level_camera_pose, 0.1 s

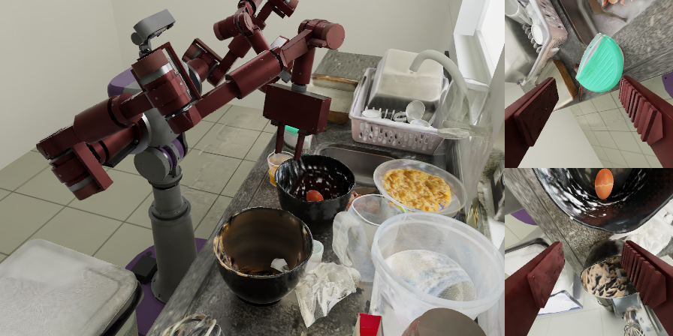R 91 552 881, -13 97 -21, 76 -4 -64, 50. L 118 547 1277, 46 82 34, -67 57 -47, 54. Camera 975, 0 56 83, 100 0 0
R523638470487597479576496436050 L529637569546582534433557453054

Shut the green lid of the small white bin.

R523639471487597479577496436050 L530635569546582533433557452054
